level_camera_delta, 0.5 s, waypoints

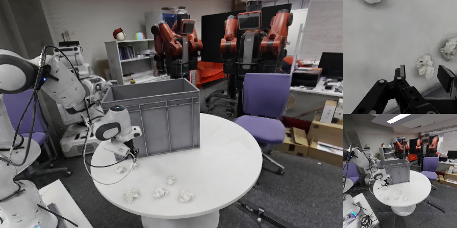R -277 620 820, -2 99 16, -91 -9 41, 53. Camera 745, -3 40 92, 100 7 0

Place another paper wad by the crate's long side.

R517517346493530503499
